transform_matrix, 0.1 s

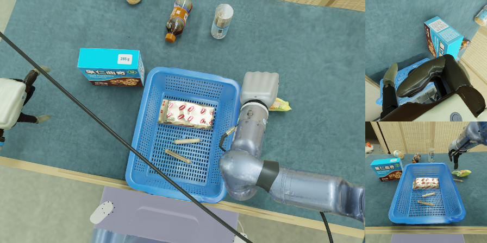R 475 -141 135, -3 19 -98, 100 2 -3, 76, tips -36 85 126, -47 147 136, -43 83 84, -52 90 63, -65 85 49. L 360 367 181, 46 -52 -72, 86 4 52, 106, tips 14 67 141, 28 160 148, 27 82 90, 50 87 92, 55 81 62. Camera 223 10 805, 22 2 -97, 21 -98 3
right matrix: -0.015 0.999 -0.031 0.475 0.982 0.020 0.188 -0.141 0.188 -0.028 -0.982 0.135; gripper: 0.076; thumb: -0.036 0.085 0.126; index: -0.047 0.147 0.136; middle: -0.043 0.083 0.084; ring: -0.052 0.090 0.063; little: -0.065 0.085 0.049
left matrix: 0.237 0.855 0.461 0.360 0.854 0.043 -0.519 0.367 -0.464 0.517 -0.720 0.181; gripper: 0.106; thumb: 0.014 0.067 0.141; index: 0.028 0.160 0.148; middle: 0.027 0.082 0.090; ring: 0.050 0.087 0.092; little: 0.055 0.081 0.062

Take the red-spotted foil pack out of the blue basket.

right matrix: -0.017 0.998 -0.061 0.462 0.964 0.033 0.264 -0.109 0.266 -0.054 -0.962 0.140; gripper: 0.088; thumb: -0.036 0.084 0.127; index: -0.047 0.148 0.136
